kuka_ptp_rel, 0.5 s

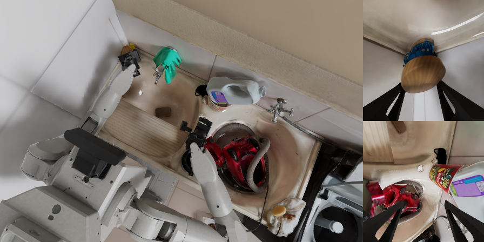R joints -5 -60 19 138 48 -47 78, 450 -247 453, 57 0 -82, 82 3 57, 89. L joints 18 14 -11 -100 -110 -34 92, 643 334 394, 43 55 -72, -79 61 0, 64. Camera 202 -247 1549, 20 10 -97, 47 -88 0

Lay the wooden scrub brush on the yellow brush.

L: PTP_REL {A1 2.79, A2 1.20, A3 1.93, A4 4.76, A5 2.68, A6 -2.46, A7 -2.65}
L: GRIP(53.3)
